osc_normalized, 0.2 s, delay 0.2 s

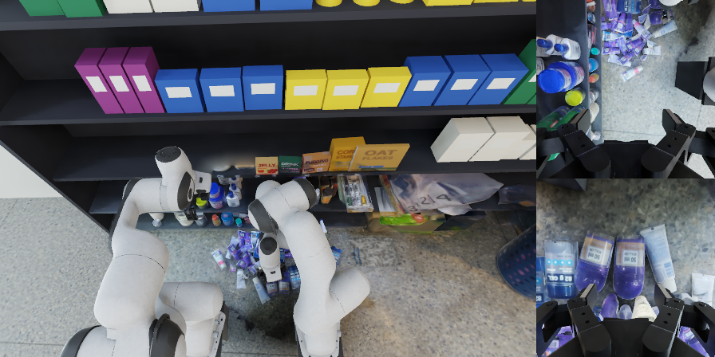R 201 -53 -134, -8 -4 -100, -22 98 -2, 68. L 334 231 319, 2 -2 -100, -100 -3 -2, 85. Camera -165 -40 1250, 56 0 -83, -1 -100 0

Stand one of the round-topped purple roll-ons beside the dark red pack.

[-0.014, 0.003, -0.026, 0.000, 0.043, 0.011, -0.61, 0.000, 0.000, 0.000, 0.000, 0.000, 0.000, -1.00]
